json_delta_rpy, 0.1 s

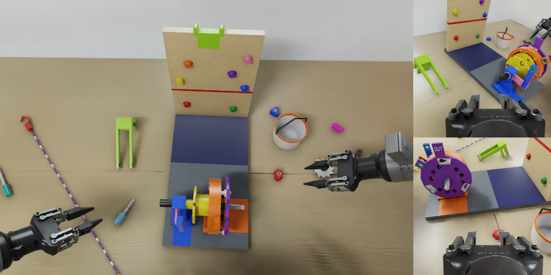R 444 -246 114, 12 72 -69, 98 -20 -3, 39. L 333 247 169, 48 -68 -56, -72 -67 20, 36. Camera 152 1 913, 45 0 -90, 0 -100 0

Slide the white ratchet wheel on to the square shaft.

{"right": {"position": {"x": 10.3, "y": -17.3, "z": -7.6}, "rotation": {"roll": -5.7, "pitch": 1.1, "yaw": -1.1}}}
